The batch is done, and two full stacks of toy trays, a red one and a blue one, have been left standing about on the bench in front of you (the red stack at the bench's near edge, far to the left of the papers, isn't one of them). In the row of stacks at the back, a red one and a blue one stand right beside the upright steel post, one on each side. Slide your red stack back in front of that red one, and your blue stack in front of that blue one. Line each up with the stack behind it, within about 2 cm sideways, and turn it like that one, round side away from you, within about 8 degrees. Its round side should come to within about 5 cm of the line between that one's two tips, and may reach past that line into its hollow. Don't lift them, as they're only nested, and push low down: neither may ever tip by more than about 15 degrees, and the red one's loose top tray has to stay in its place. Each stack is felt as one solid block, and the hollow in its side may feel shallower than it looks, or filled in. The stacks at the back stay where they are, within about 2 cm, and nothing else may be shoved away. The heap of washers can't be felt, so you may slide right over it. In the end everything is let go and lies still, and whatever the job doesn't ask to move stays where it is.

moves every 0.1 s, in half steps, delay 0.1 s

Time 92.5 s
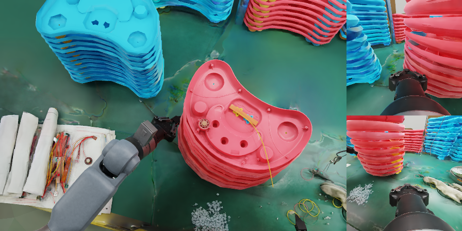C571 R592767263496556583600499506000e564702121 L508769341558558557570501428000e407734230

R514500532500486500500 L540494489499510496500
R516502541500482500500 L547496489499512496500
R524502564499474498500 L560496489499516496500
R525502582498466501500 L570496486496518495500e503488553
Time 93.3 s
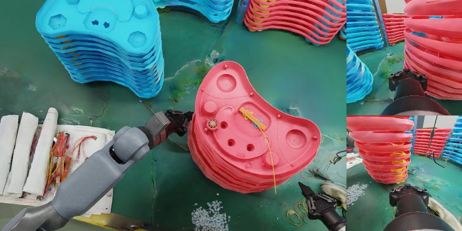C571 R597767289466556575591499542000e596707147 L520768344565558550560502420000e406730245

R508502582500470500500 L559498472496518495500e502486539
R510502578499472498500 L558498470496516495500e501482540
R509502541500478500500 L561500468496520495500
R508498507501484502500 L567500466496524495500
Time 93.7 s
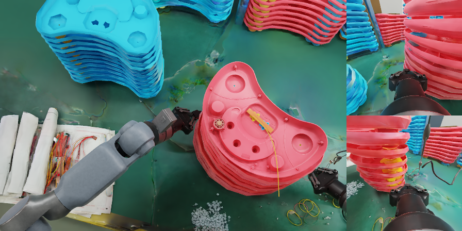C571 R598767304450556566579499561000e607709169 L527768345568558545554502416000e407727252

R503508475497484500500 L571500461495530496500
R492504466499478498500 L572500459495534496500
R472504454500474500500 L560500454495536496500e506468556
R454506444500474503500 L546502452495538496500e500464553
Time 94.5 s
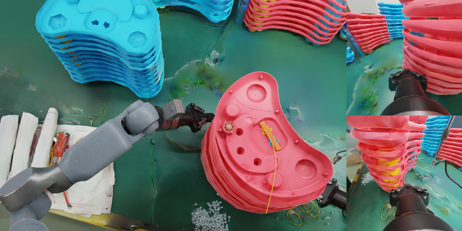C571 R592768288436557552561497579000e611703167 L538768338581557517520500402000e407717268

R439502428498486504500 L499504466497510500500
R439502431497486502500 L490502465497508500500
R434500434497484502500 L479500466497506500500e468484494
R431500437498484504500 L473500465e463482491
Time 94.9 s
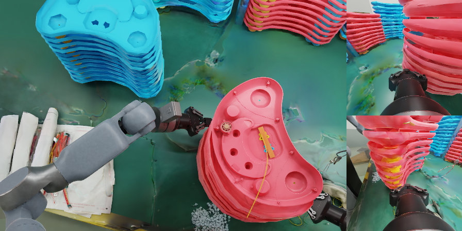C571 R584768276433557547556497583000e611699159 L535768334581557512515499401000e403715267

R429500441498482504500 L465500464
R430498445498482504500e502478476 L458498462499500498500
R500500500500500500500 L500500500500500500500
R500500500500500500500 L500500500
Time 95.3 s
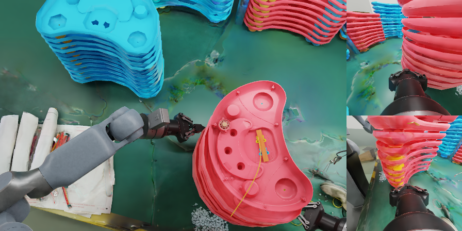C571 R579768271430557544551498586000e611696155 L529769330581558512516499401000e397713265

R508498504 L498494494
R491500492 L491504489
L504498495
L502498496
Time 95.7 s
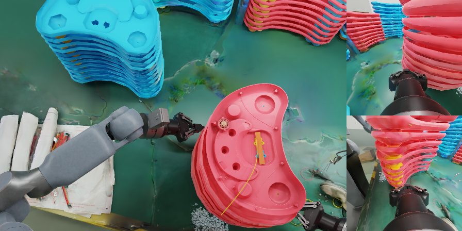C571 R580768271431557544552497585000e611696155 L528769330581558512515500401000e396713264

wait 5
R495500504 L481498479499498498500
R490500507 L461498462
R489500506498502501500 L459502461
R491500505 L469498473500498500500
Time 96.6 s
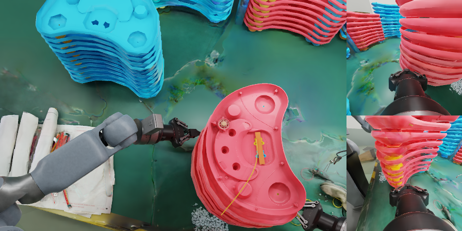C571 R579768272431557544552497586000e611696155 L524768325581557512516499401000e391712261

R492500503500504503500 L478496484
R492500503 L479500489
R494500502 L481500492500496500500
R495500504498502501500 L480502493
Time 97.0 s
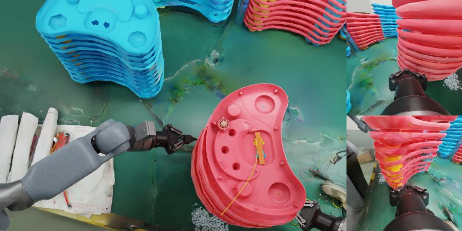C571 R577768272431557545553498585000e610697155 L519768320581557513517498401000e386710257

R493500500498504501500 L483502488
R489500499500504503500 L482500486
R484500492500508503500 L480500477503496500500
R477498487500510503500 L476500473
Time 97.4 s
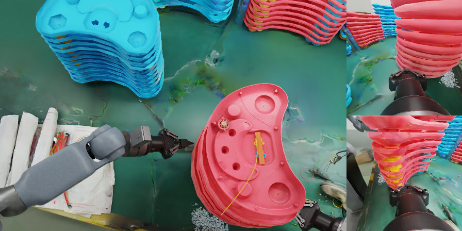C571 R577768273433557548557498582000e609696152 L516768316581556515519499402000e381707253

R463498475500514503500 L469502450500496500500
R450498465498518504500 L462500441
R434500457498522504500 L460502422498496501500
R425498455498524504500 L462500418501494502500
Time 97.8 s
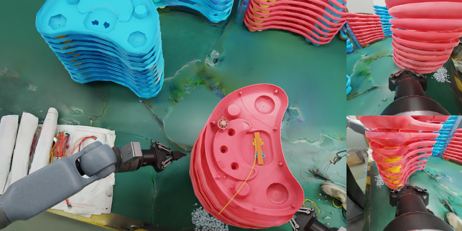C571 R574768270444557559571496571000e602695142 L509768304581556517522498402000e373701245

R415496455498524507500 L468500409501494502500
R413494459499526506500 L472498408
R500500500500500500500 L500500500
R500500500500500500500 L500500500
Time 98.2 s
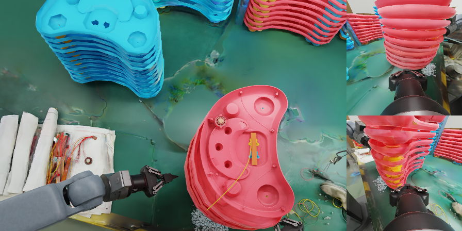C571 R570768267452558566579495562000e593694131 L505768289581557517523497403000e366694239

R493500500 L491496505
R488504494 L492504483
R504500502 L496502505
L496502508
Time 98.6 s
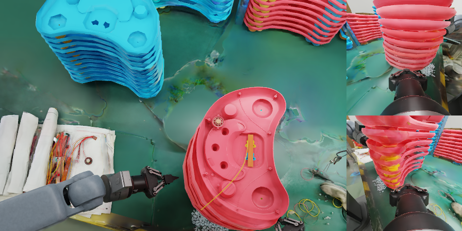C571 R569768267454558567580495560000e593694132 L504767290581556519524498403000e366694239

L495504506
R493500500 L495506506
R486496501498502501500 L495510506
R479496499500506503500 L494506499
R478498494501510504500 L491504492500496500500
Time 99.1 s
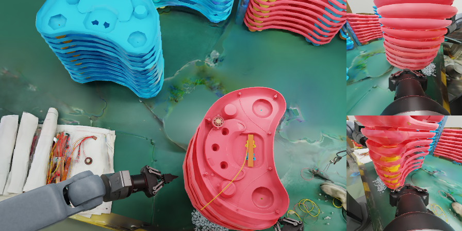C571 R568768267455558568581495559000e592694131 L504768290580557519524499403000e366694238

R476500488499512506500 L484504482500494500500
R472500486498512504500 L482502473500494500500
R459498483499514506500 L477500470501494502500
R446498479500514507500 L477500467500494500500
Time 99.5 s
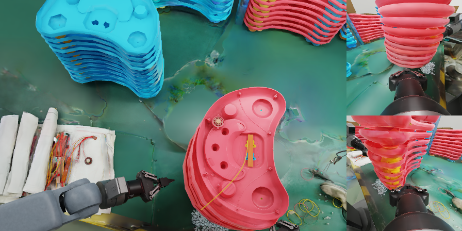C571 R566768266463557573588496548000e585695126 L499769286579557524529500404000e363689236

R435498477499510508500 L476500466500492500500
R431496480498508507500 L476502466498492501500
R432494484499506506500 L480500465498492501500
R433492486500506507500 L481500469500492500500
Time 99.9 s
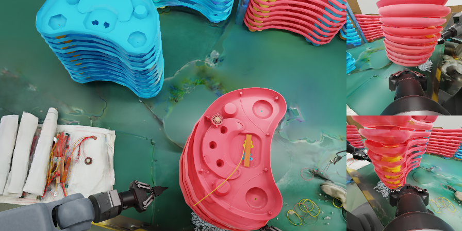C571 R558768262469557576592497539000e576695121 L494769281577557529535500406000e360683234

R435492487500504507500 L483502468499492498500
R436494489501504504500 L481502472499492498500
R434492490 L483502475498492501500
R433492491499502506500 L486502475498492501500
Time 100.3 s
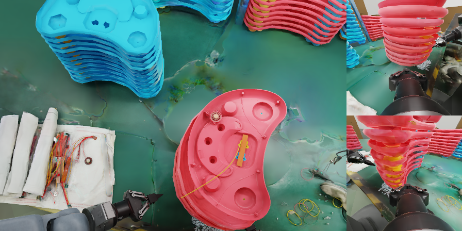C571 R552768261473557577594497535000e570694118 L491769276576556533540500408000e359679233

R500500500500500500500 L500500500500500500500
R500500500500500500500 L500500500500500500500
R514500505 L496498508
R511500504 L498500494
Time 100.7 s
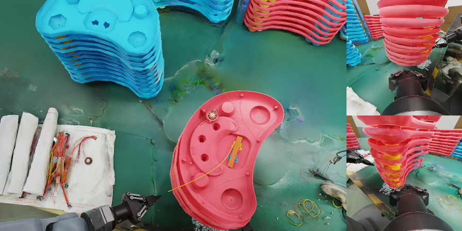C571 R551769261475558578594495534000e569694117 L490768275575556535542500409000e359678233

R506500501
hold
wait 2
R498498507
R497494515
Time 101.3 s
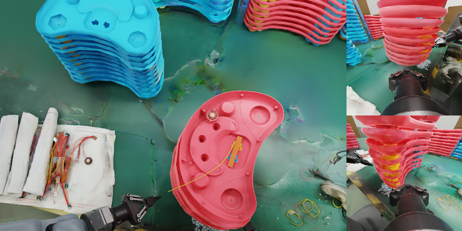C571 R552769261475558578594495533000e569694118 L490768275575556535542500409000e359677233

R494492515501500502500 L500500497
R490492510502500503500 L502500496
R487496503501502504500 L502500493
R482498499501504504500 L503500490
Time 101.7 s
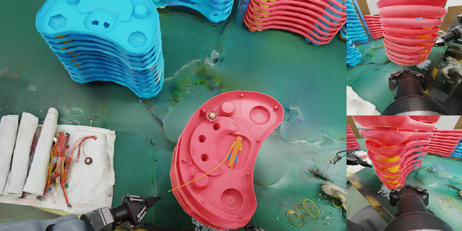C571 R551768263475557578594496533000e569696118 L490768274575556535542500409000e359677233

R478498497501506504500 L505500486
R475498494 L507500482497498500500
R467498493501502504500 L507500482
R458496492 L508500481
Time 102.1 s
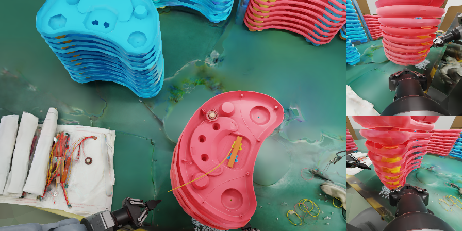C571 R549768263478557579596496529000e566696117 L491768272574557535543499410000e359678232

R450496491499498506500 L509500483
R451494492 L509500483
R452494494 L511500484
R452494494 L511502484
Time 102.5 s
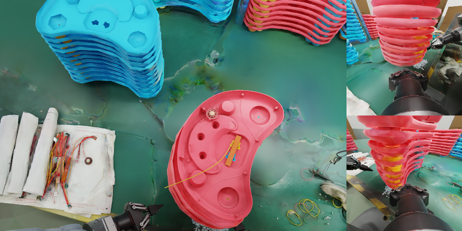C571 R544768261479557579596496528000e563696116 L493768268574557535543499410000e359680231

R452494497 L513500485
R452494497 L516500485
R453494498501498504500 L520500487
R453492498501496504500 L521500489
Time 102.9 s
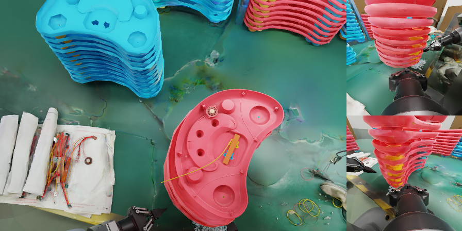C571 R538768260479557579596496528000e561696116 L496769265574557535543499410000e360684229

R454492500500496507500 L521498491
R457492500501494504500 L524496494
R456492501501494504500 L529498495
R454492503501492504500 L529498495
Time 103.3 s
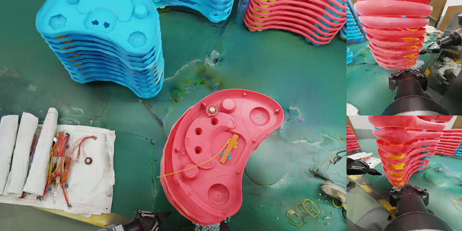C571 R534768260477557579595497530000e560696116 L500769263574557535543499410000e361688227

R455492504501492504500 L520498503500498500500
R456492506501490504500 L507498510500494500500e508518484
R462490506502490503500 L495496516502492499500e501506484
R500500500500500500500 L500500500500500500500
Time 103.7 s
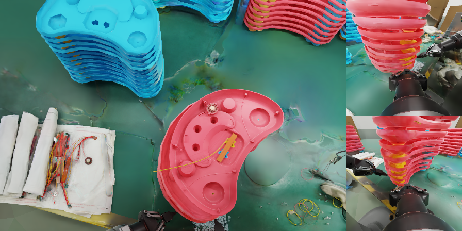C571 R528769260474558577594497534000e560697116 L502768264573557537546499411000e363693225

R500500500500500500500 L500500500500500500500
L501498504
R493500500
hold
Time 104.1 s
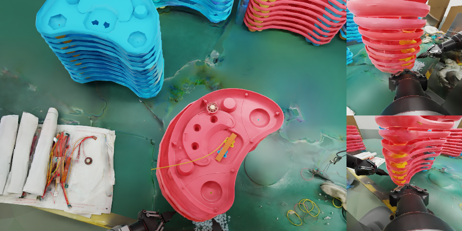C571 R528769260474557578594497534000e561697117 L502768264573557537546499411000e363693224

hold
R501498504 L509500498500506500500
R505496509 L516500495500512500500
R506494511 L520500500502512499500
R509492511501502502500 L520500497501512502500
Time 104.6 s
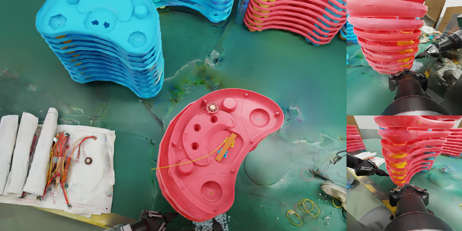C571 R529768261474558577594498534000e561698117 L505768263576556532540498408000e364694225

R506492511 L518502497501512502500
R507492512 L520498500502512499500
R497494510 L504500512500500500500
R490496507502500503500 L490500526501488502500
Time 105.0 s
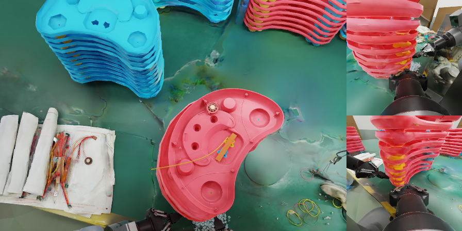C571 R530768262474557577594498533000e561699118 L508768263578557528535499406000e365696227

R480496507502496503500 L479498529500482500500
R470496510502494503500 L472498526500480500500
R457494520501490504500 L465500537500478500500
R454494525501488504500 L465498542500478500500
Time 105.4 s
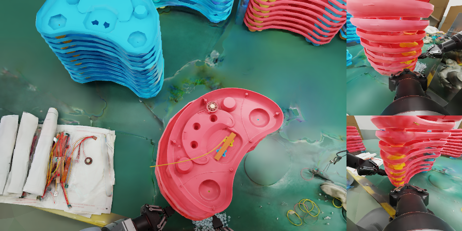C571 R528768264473557578594498535000e561701119 L503768269572557539548498413000e364695225

R500500500500500500500 L500500500500500500500
R500500500500500500500 L500500500500500500500
R500512490 L492502506
R492500503 L493502508
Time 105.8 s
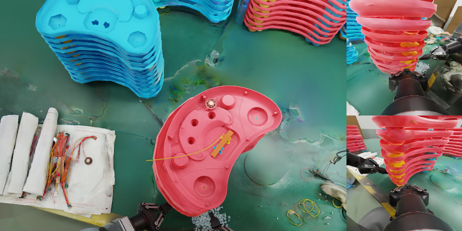C571 R527769264471558576593498536000e562702120 L501768271571557541551498414000e364694224

L500500500
hold
R495494504 L505498496
R490488507 L508498491
R489488511501498502500 L502498499500498500500
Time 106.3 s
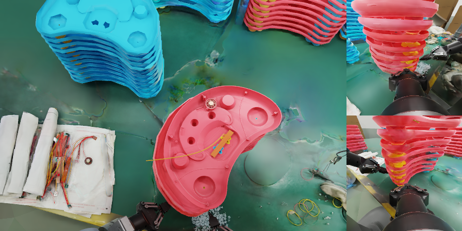C571 R526769264471559576593498537000e562703121 L501768271570557542552498415000e364694224

R490492513503496500500 L492500509500494500500
R484498515503492500500 L483500523502492499500
R473496518502488503500 L479500531502490499500
R500500500500500500500 L500500500500500500500
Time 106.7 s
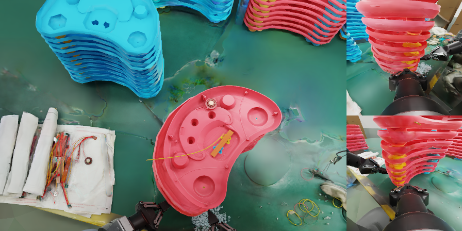C571 R524768266468559575591498540000e563705122 L499768274569557545556498417000e364694224

R500500500500500500500 L500500500500500500500
R497496502
L495500506
R505502496
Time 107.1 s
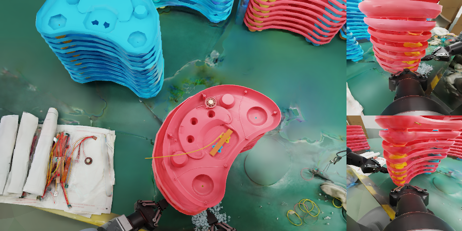C571 R524768266468559575591498541000e564705123 L499768274569557545556498417000e364694223

hold
hold
R505500494500492500500 L500502500
R510500487500484500500
R514502489500470500500 L500502497
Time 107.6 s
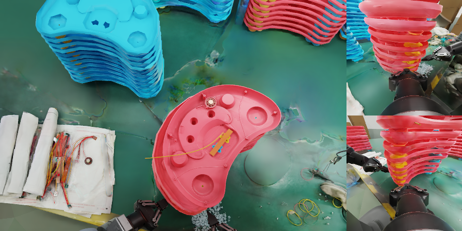C571 R525768264465558573590498544000e568704124 L499768274569557545556498417000e364694224

R510500490501456502500 L501500494501502502500
R516500501503444498500 L503500490
R514502502502438499500 L504500489
R515500506502434499500 L504500489500502500500
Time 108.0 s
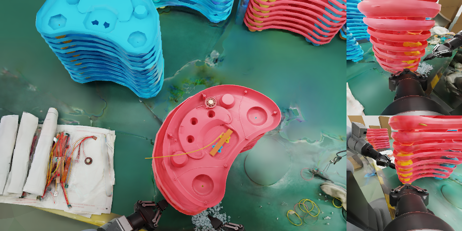C571 R525767261436557552563500577000e589703137 L499768273568557545556499417000e364694223

R512502506502430499500 L504498489
R512502509502432499500 L504498489500504500500
R511504511502436499500 L504498489
R505502514502444499500 L504500492
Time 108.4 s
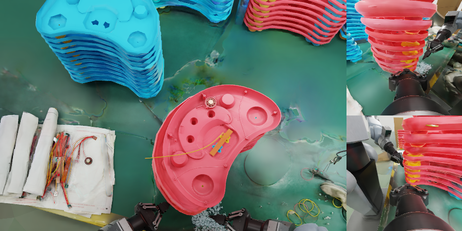C571 R526767260418556514517500599000e604708162 L499768271569557544554499416000e364694223

R503502518502450499500 L504498492
R498500517500466500500 L502500493
R496500518500480500500e521490570 L502498493
R493502513500490500500e528476549 L504498505
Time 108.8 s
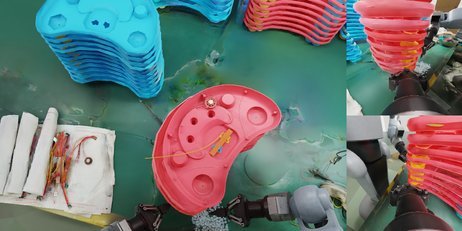C571 R525767262417555492490500599000e606713180 L499768270569557544554499416000e364694223

R493504518 L507498515
R489502516 L503498518
R488500514e514484522 L500498513503498500500
R488498514e520478523 L492500516502496499500
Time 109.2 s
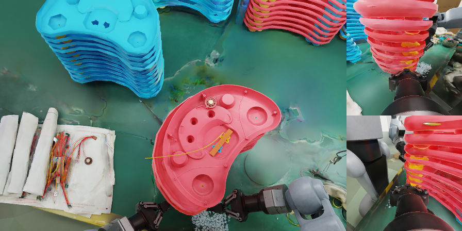C571 R524767265418556491488500599000e609711186 L500768272569557544555499416000e364694223

R489496519 L489500521500494500500
R479492529503506500500 L478500537501488502500
R471488538504508502500 L477496548503484500500
R468484540504510502500e503498523 L477494555502484499500
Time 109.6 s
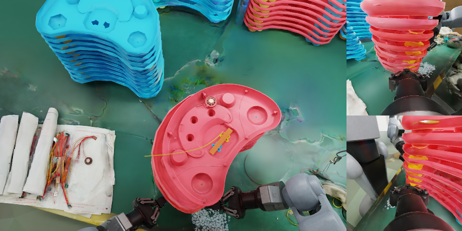C571 R522767268418557492490501600000e611709190 L496769278565558549561499420000e364694223

R467482543502510503500e504494525 L478494560502482499500
R469482542503512500500 L480492563504482499500e508516484
R470484543503514500500 L482490565504484499500e509522483
R469482542504512502500 L483490563503484498500
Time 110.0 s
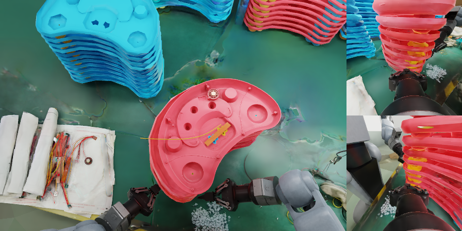C571 R516765275418557499499501600000e610710193 L491769288559558556570499428000e365697222

R471482545504514502500 L487490565503482498500
R475480550504516502500 L494490565503484498500
R476480551504516502500 L497488565503486498500
R479480549504516502500 L503488566503488498500
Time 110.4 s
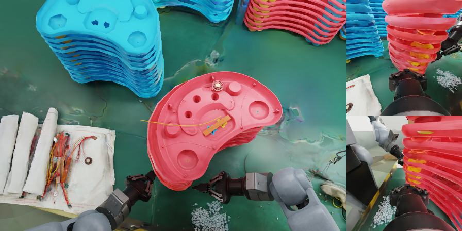C571 R512763283418557507509501600000e608712194 L488770300552559563578499437000e368702221

R482480549504516502500 L506486566503490498500
R486480551503514500500 L510486565503492498500
R488480550501514502500 L512486564503492498500
R493480553504516502500 L516486563502494496500e531538511
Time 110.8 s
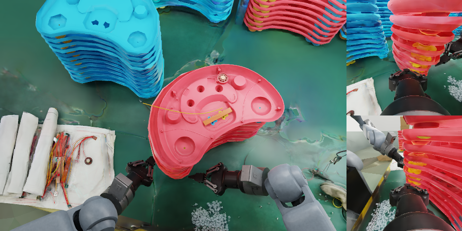C571 R510761291419557516519501598000e606714196 L487770312547559566582500442000e372708222

R496484554503516500500 L518488559
R500500500500500500500 L500500500500500500500
R500500500500500500500 L500500500500500500500
R502504499 L510502507
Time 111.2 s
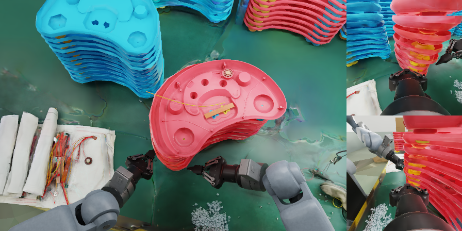C571 R510760294420557519524501597000e605715198 L487770314546559566582500443000e374709223

R495500504 L502500506
hold
hold
R490498503500502500500 L504490499
R481498505500504500500 L506484495
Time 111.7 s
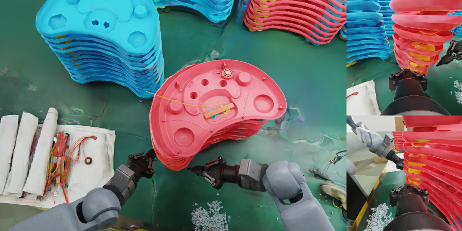C571 R510760295420557519525501597000e605715197 L487770314546560566582500443000e374710224

R473496501501504502500 L511476494503498498500
R471494502503504500500 L511478494
R480492510504504502500 L509486498500496497500e503504508
R488490517504504502500 L508492507500494497500e507508510
